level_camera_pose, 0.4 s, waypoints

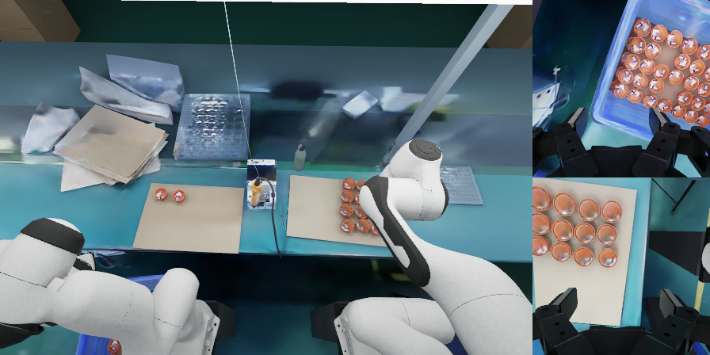R 342 837 335, -2 100 -2, -1 -2 -100, 85. L -672 1126 150, -1 100 -2, 45 -1 -89, 66. Camera 1141, 0 88 47, 100 0 0
R586709334498600498499498400085 L332782288499600498545499411066

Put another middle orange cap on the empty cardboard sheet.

L331818263500600500566500425066
